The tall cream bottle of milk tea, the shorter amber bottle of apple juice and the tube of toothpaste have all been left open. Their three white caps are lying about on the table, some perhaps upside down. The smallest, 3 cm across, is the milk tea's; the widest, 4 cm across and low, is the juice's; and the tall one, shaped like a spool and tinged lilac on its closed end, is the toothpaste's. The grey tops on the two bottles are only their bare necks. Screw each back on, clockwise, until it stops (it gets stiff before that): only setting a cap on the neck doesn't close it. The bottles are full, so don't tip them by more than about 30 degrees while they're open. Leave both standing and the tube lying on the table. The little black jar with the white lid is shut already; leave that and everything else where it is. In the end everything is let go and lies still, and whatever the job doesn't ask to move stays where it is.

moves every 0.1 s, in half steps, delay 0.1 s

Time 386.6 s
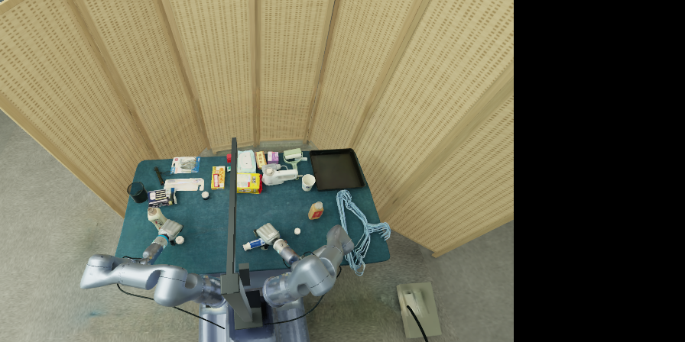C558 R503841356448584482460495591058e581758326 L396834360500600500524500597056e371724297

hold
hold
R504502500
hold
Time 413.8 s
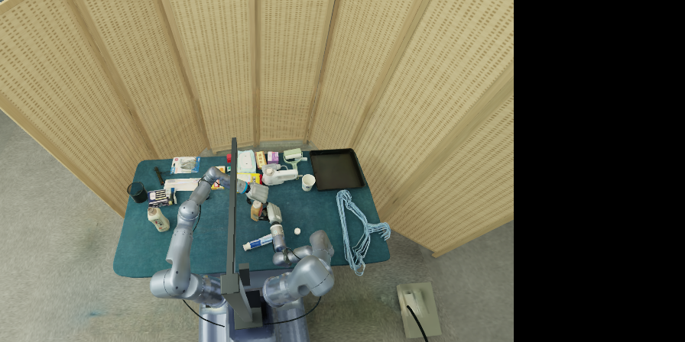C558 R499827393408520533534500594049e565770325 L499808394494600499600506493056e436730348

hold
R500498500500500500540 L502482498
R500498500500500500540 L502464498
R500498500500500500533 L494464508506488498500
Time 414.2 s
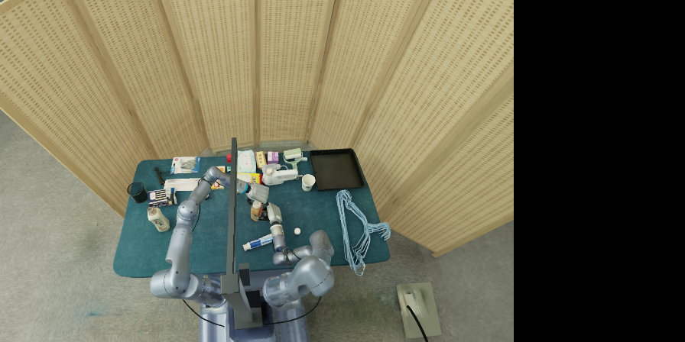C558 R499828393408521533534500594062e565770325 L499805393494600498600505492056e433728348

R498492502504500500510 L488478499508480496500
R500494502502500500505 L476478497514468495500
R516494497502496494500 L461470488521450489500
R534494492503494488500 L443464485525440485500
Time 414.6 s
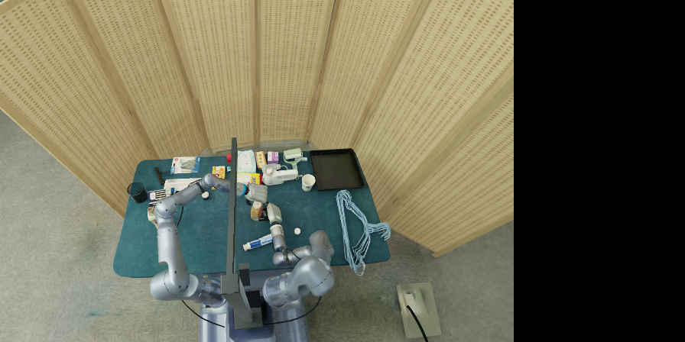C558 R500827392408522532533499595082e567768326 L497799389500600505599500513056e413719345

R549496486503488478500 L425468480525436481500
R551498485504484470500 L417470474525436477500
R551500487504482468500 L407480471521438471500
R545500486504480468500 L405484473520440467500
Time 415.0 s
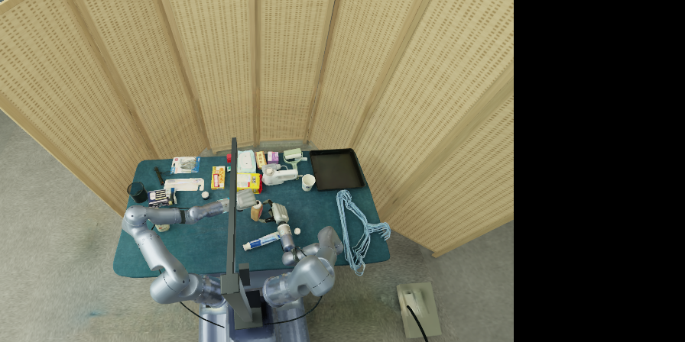C558 R510827390411539524522492597082e575762328 L483794382510597522584480550056e391720330

R543500486504480466500 L405490471518446463500e415624368
R541500484504480466500 L407492469518452459500e435626326
R539500484504480466500 L403500469518458459531
R539500484504478466500 L406502467516462457531
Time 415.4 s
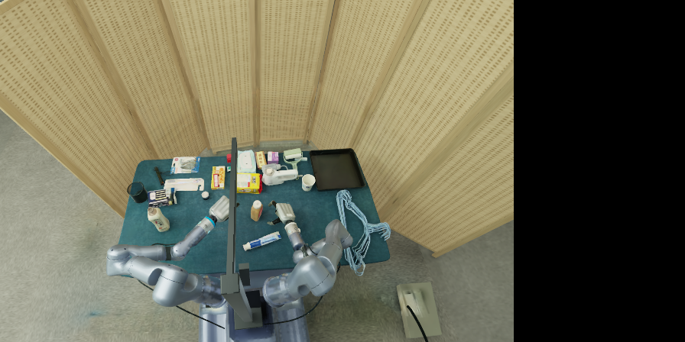C558 R519828387421560513506486599082e581752331 L465792376528588538552453571070e378741302

R539500484504478468472 L398510467514464457516
R541500484504480466472 L394512463514464455500e514520389
R541500482504480466486 L394512463514464455500e518516425
R541498480504480468500 L402510467510468454500
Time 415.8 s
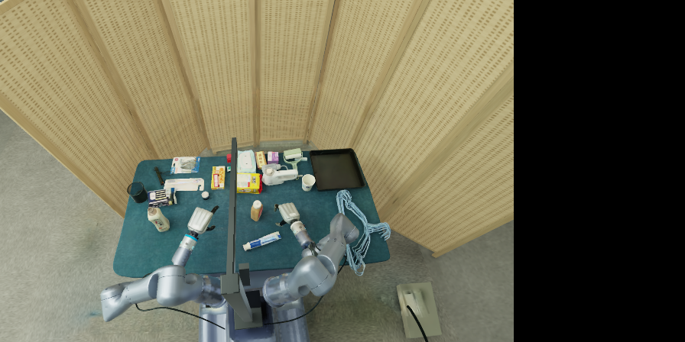C558 R527828383437577504487484598058e584743334 L444795369544572553512437576084e379750276

R543500480506480468500 L403512475508468452500
R541498480506478468500 L401514477508468452500
R541498480504478468500 L405516477509468450500
R541498480504480468500 L405518479509468450500
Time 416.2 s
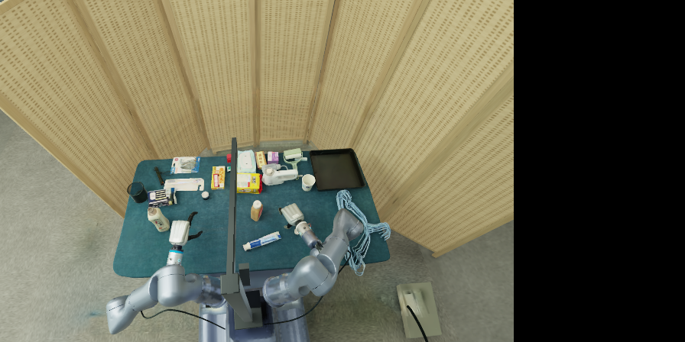C558 R536828379456590499469486594058e586736336 L424798364554551567471436572084e384755268

R541500478504480468500 L407520483507466450500
R541502476506480468500 L407520485502466452500
R543504476506480466500 L408518489498464452500
R541504476506480468500 L408518491496460452500
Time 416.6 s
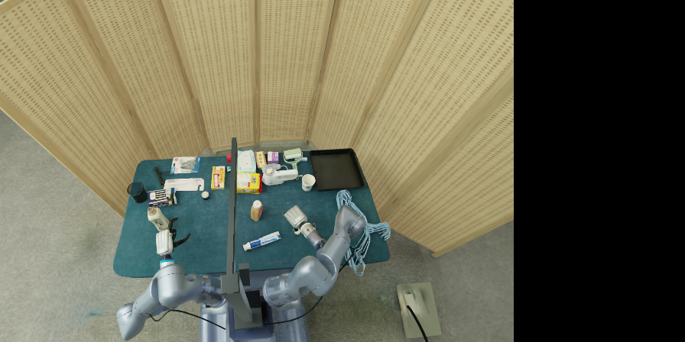C558 R545829374480598498453492588058e586730337 L405802361552529581435453559084e390761264

R533506482503482474500 L416518494494456454500
R527510485503484476500 L420518496492454456500
R517514489503488482500 L426516502494448462500
R508518490501492490500 L428516504494442468500
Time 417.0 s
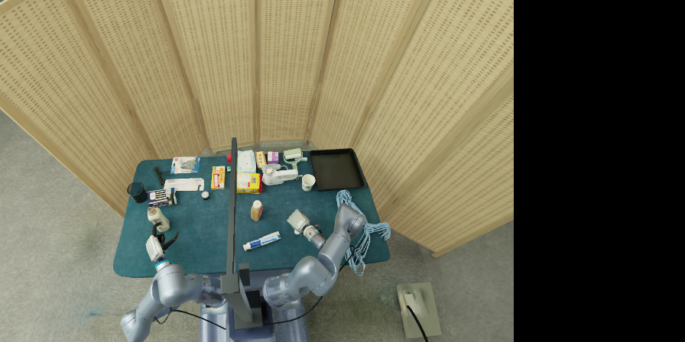C558 R551831371497600500443499582058e586729338 L389805360529520593408479533084e396765261

R504510496500496494500 L441508511494438470500
R502504500 L445504515489436473500e548556550
L461500520493444478500e538554580
L473500521493452484500
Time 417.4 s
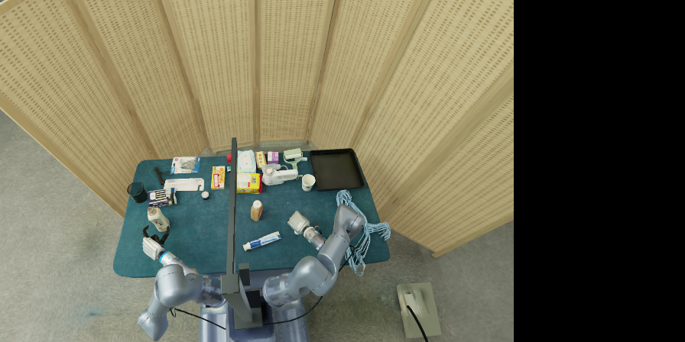C558 R552832371500600500442500581058e585730338 L378806363492525596400496493084e405773268

L485500521495464490500
L491498522496472494500e495510602
L495502512496486498500e489500566
hold
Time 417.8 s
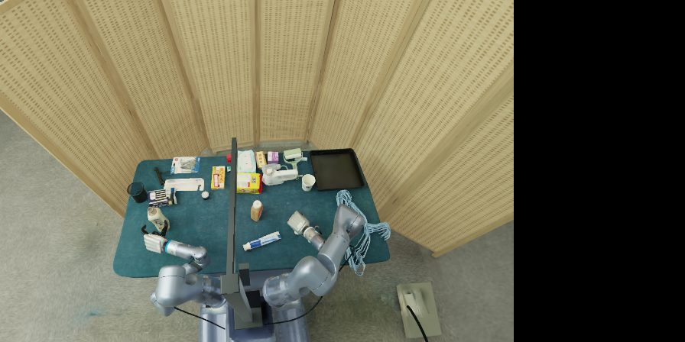C558 R552832371500600500442500581058e585730338 L376806368475529592404501474084e409778283

L496500496
hold
hold
hold
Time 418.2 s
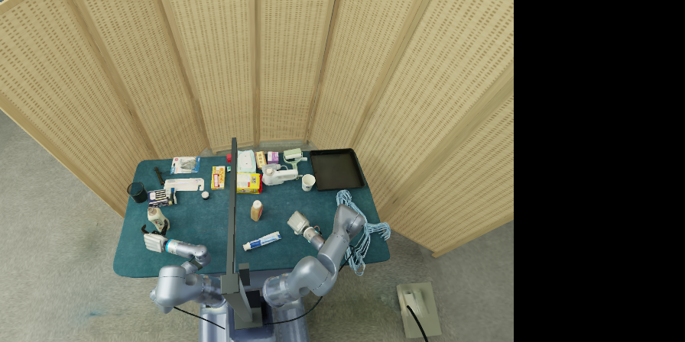C558 R552832371500600500442500581058e585731338 L376806367474529592404500473084e408778286

hold
R500514500 L495506514
R500528500 L491510528
R500536498 L492510538e484490545
R500536500 L492512540e479486551
R500530500 L492508532
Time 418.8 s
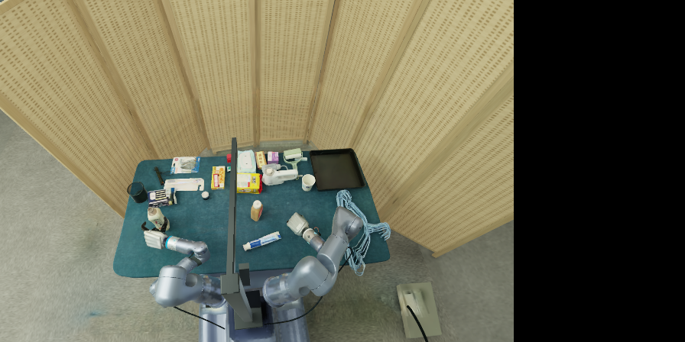C558 R552838371500600500441500581058e585734337 L374808373474529592404500473084e407777290

R502524500 L495506524
R502514500 L497504518
R500510500 L499504512e483486527
R500504502502500502470 L500502506500502500460e481486523
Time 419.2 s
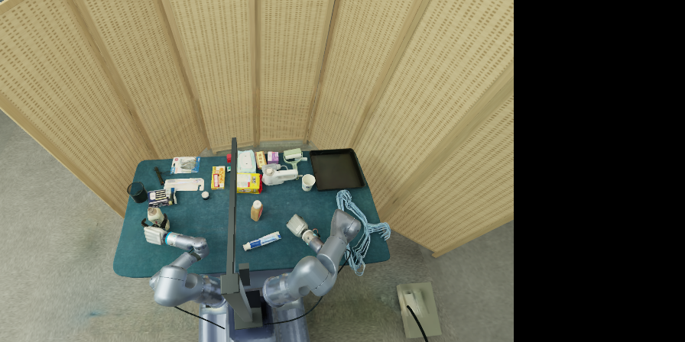C558 R552842371500600500441500581058e584739337 L373810377474529592404501473084e405776295

R502502500500502502470 L498500502498502502460
R502500500500502500489 L500500500500500500460
L502500500500500500460
L500500500500500500460
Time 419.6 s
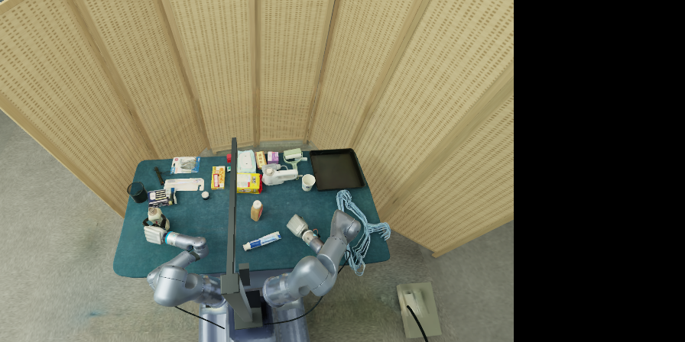C558 R552842371500600500442500581029e584739336 L373809377475529592403500474055e403774297

L500500498500500500460
hold
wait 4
R490482501500494500500 L500494500
R480464501500490502500 L500486500
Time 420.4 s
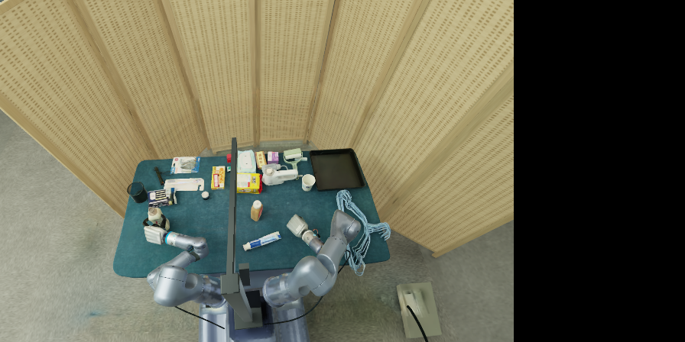C558 R551841371499600500441500581029e583737337 L373809377475530592403500474055e403774297

R458450502500482500500 L516480503502508500490
R442448501500476500500 L532474504502514500490e476486501
R428448502500472502500 L562478507502528502490e472484495
R432452503500472500500 L584486508504538502490
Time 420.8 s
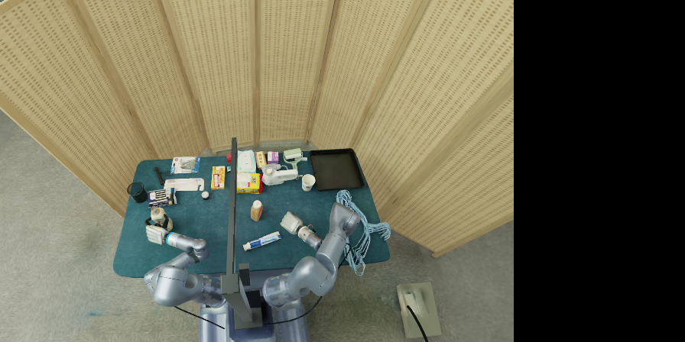C558 R539831371498600500429499571029e580728341 L380807377486531594401500485055e400773296

R432452503500472500500 L596492509504544500490
R430450502500472500500 L594488511504544502490
R430448504500472500500 L594486511504544502490
R430446506500472500500 L596488511504544500490
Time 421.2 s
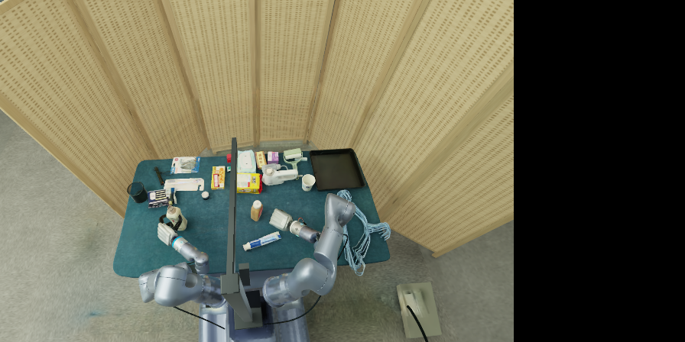C558 R525821372497600499417498556029e573717345 L400807378515531594401501516055e396770294

R431446511502470498500 L595488513504542500490
R431444511502470498500 L595488513504542500490
R431442513502470498500 L599488515506544500490
R433442515502470498500 L601488515504546500490
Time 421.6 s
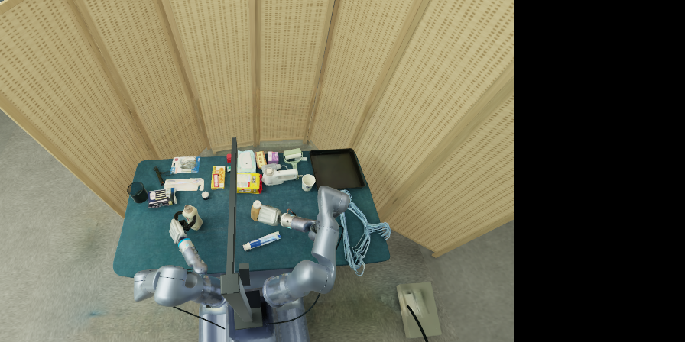C558 R510809373497600498407498538029e565705346 L420808380542531585410501544055e392767296

R435442519504472498500 L601488515504544500490
R435440521506472498500 L601486515504544498490
R433440521504472498500 L601488515504544498490
R433442525504472498500 L601488515504544500490
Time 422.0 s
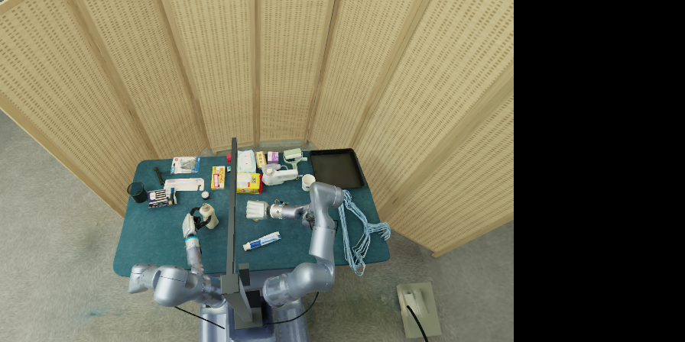C558 R496798375497600497402498519029e557694345 L439808382566531568428502569055e390762302

R433444527508470498500 L591488513504540500490
R433444527508472498500 L579488512504536498490
R429448524506472498500 L556494511504524500490
R429454526506472498500 L542498508504518500490
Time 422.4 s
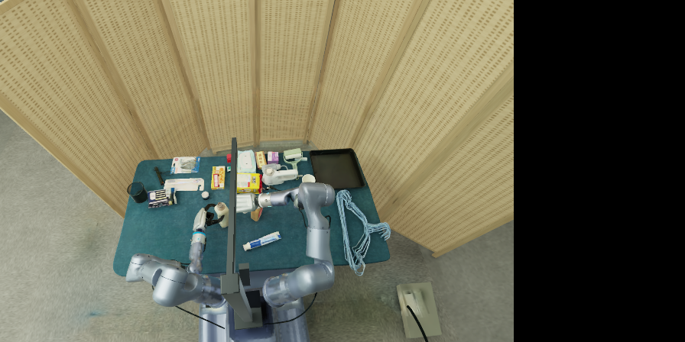C558 R481786379498600497400498500029e547690344 L455808383580531551446501584055e389759308

R431462527506472498500 L524502505504510498490
R429466526506472498500 L514504503
R435482523504474498500 L506504502
R443494521504478498500 L506502502
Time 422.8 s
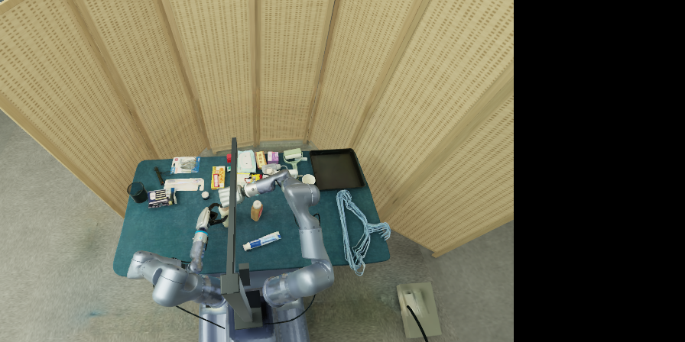C558 R467779383498600498402498482029e537694345 L457810384582530548449500586055e390759310

R461518516504484498500 L504502500
R471530513504486498500 L504502500
R490524505500492498500
R498508504
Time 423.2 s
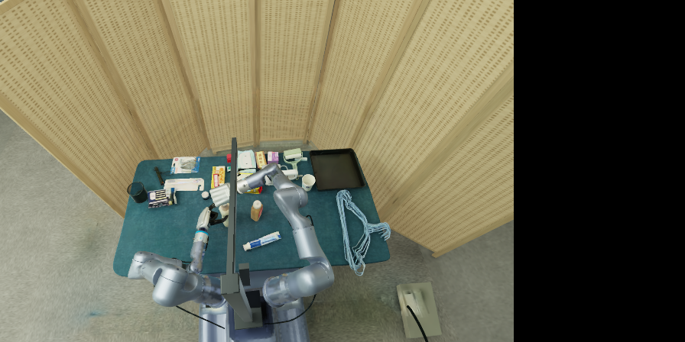C558 R460783385499600499404499472029e531702347 L457810384583529548450500586055e390759310

R502500504
R502502504
R504500504
R504500504
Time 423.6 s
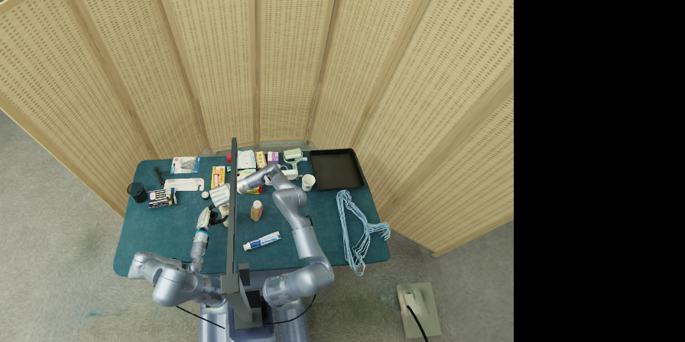C558 R460783385499600499404499472029e531703348 L457810384583529548450500586055e391760310

R502500504
hold
hold
hold
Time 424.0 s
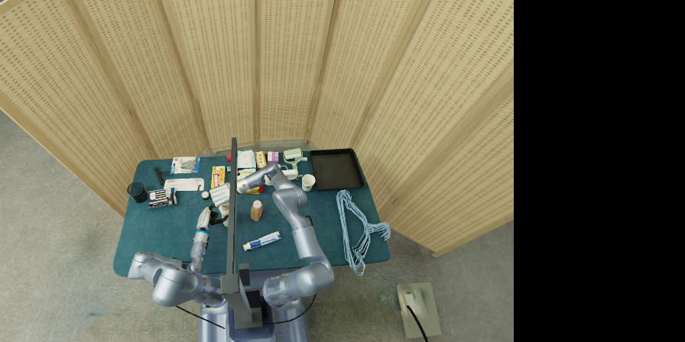C558 R460783385499600500404499472029e531704348 L457810384583529548450500586055e391760310

hold
R500510500502502500500
R502520502
R502524500
R498524502502500502500
R496520502
